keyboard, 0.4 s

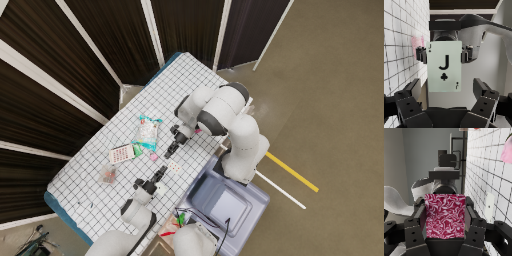R -148 1058 141, -59 0 -80, 0 100 0, 52. L -158 1052 74, 59 0 81, 1 -100 0, 71. Camera 1190, 0 96 28, 100 0 0

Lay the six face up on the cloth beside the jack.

R> x10 L> d9 f3 w13
